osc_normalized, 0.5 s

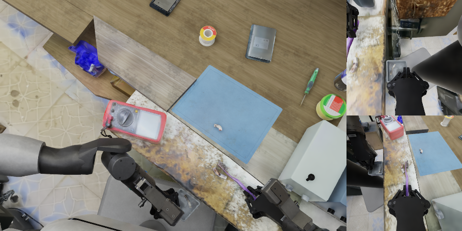R 223 -241 36, 36 61 -70, 85 -52 -2, 9. L 118 -65 -8, -33 -62 -71, -87 48 -2, 4. Camera 154 -49 960, 24 6 -97, 24 -97 0

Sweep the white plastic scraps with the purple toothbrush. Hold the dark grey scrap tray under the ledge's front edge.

[0.007, -0.006, 0.001, -0.004, 0.001, -0.005, 1.00, -0.011, -0.092, 0.003, 0.000, 0.000, 0.000, 1.00]
